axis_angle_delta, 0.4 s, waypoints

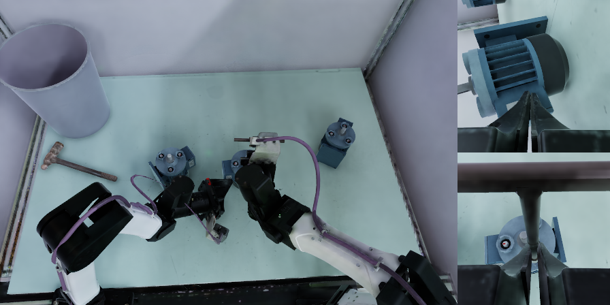R 342 -84 174, 94 4 -34, 3 -100 -4, 7. L 321 -23 63, 36 -86 -35, -14 33 -94, 2. Camera -41 -21 926, 47 0 -88, 4 -100 2

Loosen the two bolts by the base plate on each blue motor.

right position: 0.3 -0.4 -0.8; rotation: -0.63 0.11 -0.77 2.8; gripper: 0.0
left position: 0.0 0.0 0.0; rotation: -0.35 0.31 -0.89 0.1; gripper: 0.2
